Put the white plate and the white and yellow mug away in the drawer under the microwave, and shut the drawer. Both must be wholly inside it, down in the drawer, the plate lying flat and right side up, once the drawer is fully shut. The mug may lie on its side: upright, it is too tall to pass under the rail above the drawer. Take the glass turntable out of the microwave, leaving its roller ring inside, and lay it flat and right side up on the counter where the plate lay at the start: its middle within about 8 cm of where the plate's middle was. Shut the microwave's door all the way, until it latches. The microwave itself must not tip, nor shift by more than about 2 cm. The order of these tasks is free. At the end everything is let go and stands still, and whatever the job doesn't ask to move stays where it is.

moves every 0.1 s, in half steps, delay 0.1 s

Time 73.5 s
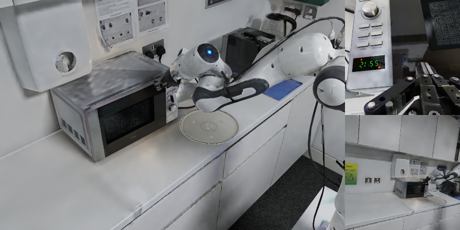C536 R485660521451568555421492439000e608595423

R485516538
R487516536
R488516534
R490516532
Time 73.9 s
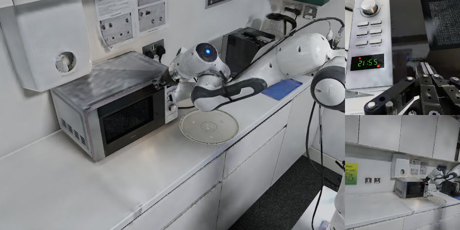C536 R484660522451568555421492439000e607595424

R490516532496502499500
R492516529496502499500
R494514527
R494514527
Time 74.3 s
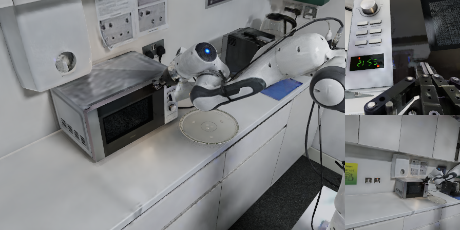C536 R483661523451568554421492439000e607596424

R494514527
R494514527
R494514527
R494514527
R494514527
R494514527
R494514527
R494514527
R506512513
R520508501
R545500476496504499519
R570490450496504499519
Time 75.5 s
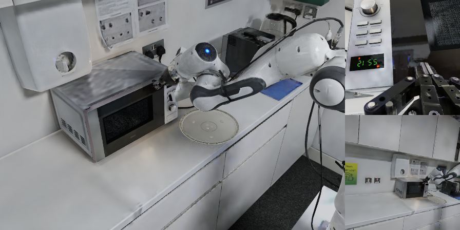C536 R483661523451568554421492439000e607596424

R596474421496502499540
R616462400498502498540
R623458395498502498540
R623464397498504498540
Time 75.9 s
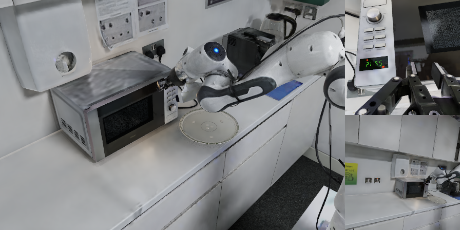C536 R491657515451569554421491439033e614591416

R608474415498504498540
R592486431498502498540
R567498455498502498533
R547506472498502498525
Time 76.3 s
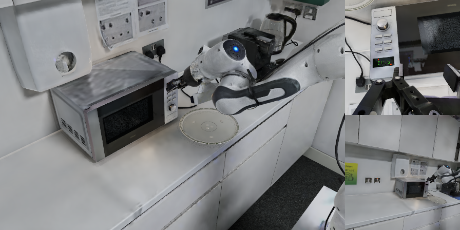C536 R502651504451569554421491439067e624586404

R530508484498502498516
R521510491498502498508
R517508494
R517506494
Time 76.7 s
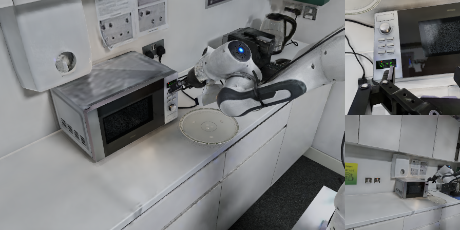C536 R505652502452569554421492439087e626585401

R516502496
R514500496
R510498499
R506498501
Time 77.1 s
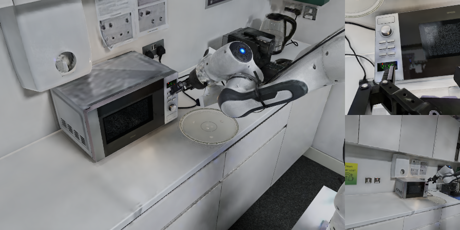C536 R507652501452569553421491440087e627585400

hold
hold
hold
hold
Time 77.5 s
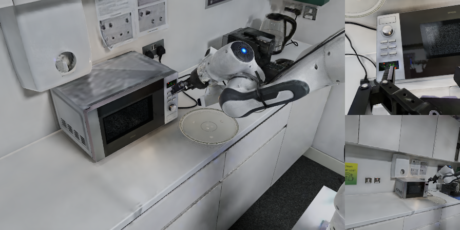C536 R507652501452569554420491440087e627585399

hold
hold
hold
hold
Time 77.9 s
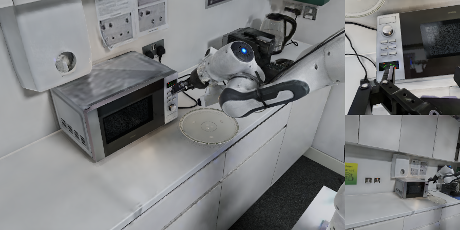C536 R507652501452569554420491440087e627585399

hold
hold
hold
hold
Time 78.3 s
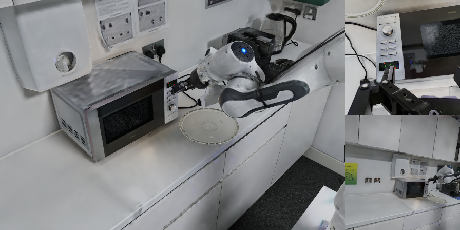C536 R507652501452569554420491440087e627585399

hold
hold
hold
hold
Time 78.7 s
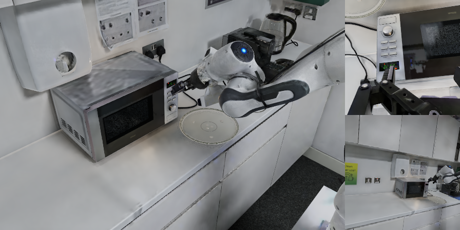C536 R508652501452570554420491440087e627585399

done
